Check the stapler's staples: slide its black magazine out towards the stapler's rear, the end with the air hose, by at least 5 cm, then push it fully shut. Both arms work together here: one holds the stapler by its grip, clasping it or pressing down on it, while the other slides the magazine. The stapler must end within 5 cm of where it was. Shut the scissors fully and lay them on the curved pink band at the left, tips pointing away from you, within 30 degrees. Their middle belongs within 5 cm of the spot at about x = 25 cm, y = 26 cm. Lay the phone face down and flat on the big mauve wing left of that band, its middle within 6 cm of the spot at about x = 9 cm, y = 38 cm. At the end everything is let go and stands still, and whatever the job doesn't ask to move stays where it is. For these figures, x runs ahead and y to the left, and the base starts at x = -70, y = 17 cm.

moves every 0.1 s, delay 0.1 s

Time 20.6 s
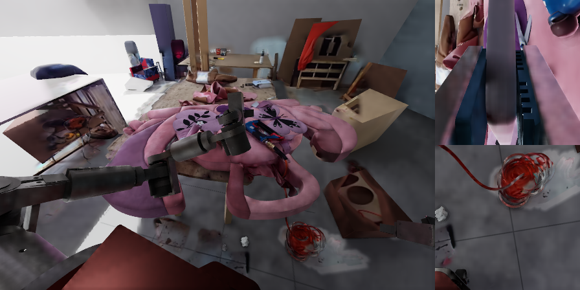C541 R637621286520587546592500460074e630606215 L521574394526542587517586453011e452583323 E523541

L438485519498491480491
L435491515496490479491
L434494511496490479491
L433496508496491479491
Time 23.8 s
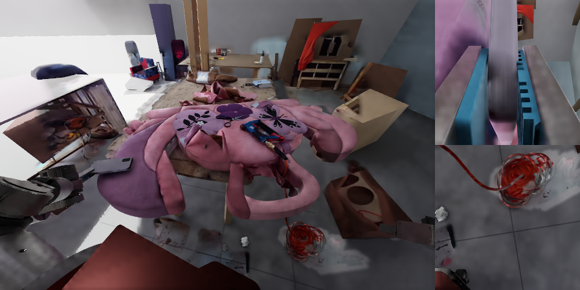C541 R637621286520587546592500460074e630606215 L367622350550505586502400505011e385603308 E523541

Le503506495
Le503505496
hold
hold
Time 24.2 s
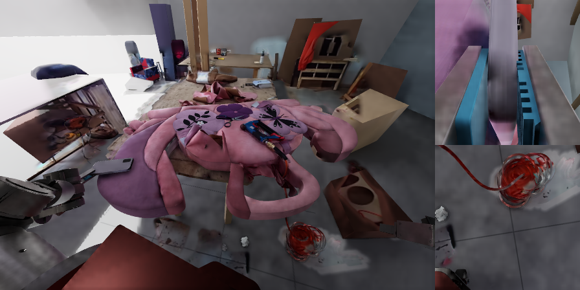C541 R637621286520587546592500460074e630606215 L367623350550504586501400504011e385605306 E523541

L500501499500500500514
L500502499500500501506
L500502500500500500514
L500502500500500500512
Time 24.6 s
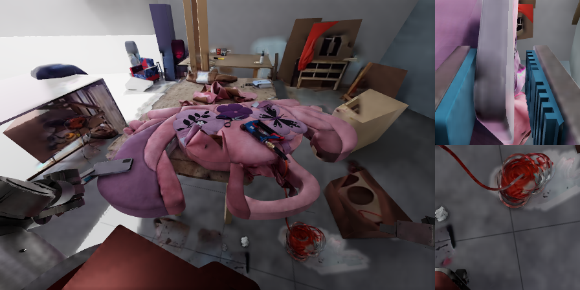C541 R637621286520587546592500460074e630606215 L367624350550505586502400504026e386605305 E523541

L500503499500500500520e504507493
L499503499500499500516e504509491
L499503500500500501507
L499505500
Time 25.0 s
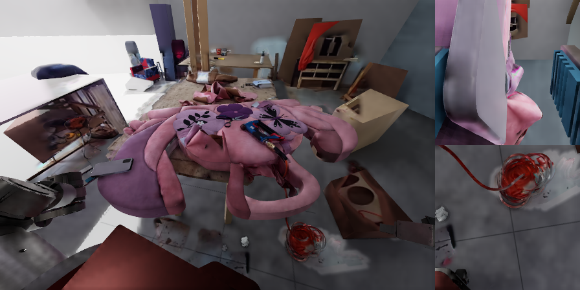C541 R637621286520587546592500460074e630606215 L367623350550502586501400502042e386607304 E523541

L495504492
L492503483
L489500481
L489500481
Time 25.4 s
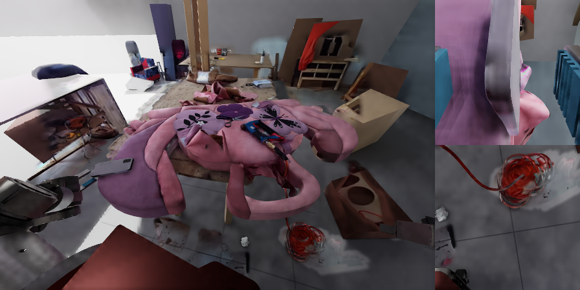C541 R637621286520587546592500460074e630606215 L364626345550505587503400504045e384608300 E523541

L494499489e497507486
L498500497e502506492
hold
hold
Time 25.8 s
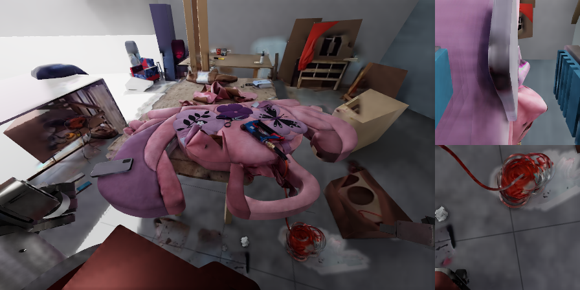C541 R637621286520587546592500460074e630606215 L362625342550505586502400504045e382610296 E523541

hold
hold
L498500501500499499486
L497500503500500499486
L496500503500500500478
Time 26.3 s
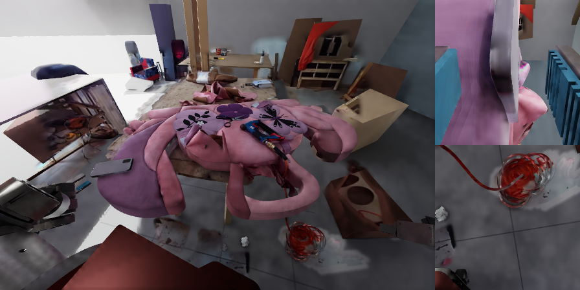C541 R637621286520587546592500460074e630606215 L362626342550505586502400504036e382610296 E523541

L496500503500500500482
L496500504500500500477e500504493
L496500504500500500482e501505492
L504500505
